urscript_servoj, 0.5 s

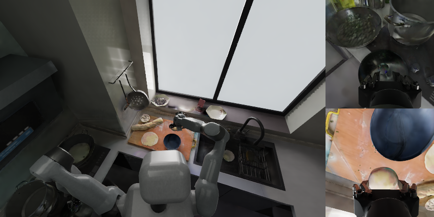R joints 50 64 -110 76 -27 31 -28, 672 -159 352, 39 5 -92, -12 99 1, 78. L joints 81 59 29 -132 134 -22 -5, 82 603 378, -17 51 -84, 93 37 4, 37. Camera -100 -38 1499, 67 -1 -74, -5 -100 -3
servoj([0.8764, 1.1244, -1.9217, 1.3262, -0.4772, 0.5325, -0.4971]) # right
rq_move(34) # right
servoj([1.4145, 1.0358, 0.5057, -2.3006, 2.3471, -0.3844, -0.0802]) # left
rq_move(150) # left

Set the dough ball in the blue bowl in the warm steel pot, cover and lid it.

servoj([0.9705, 1.0922, -1.9149, 1.5436, -0.2990, 0.4248, -0.6843]) # right
rq_move(39) # right
rq_move(151) # left
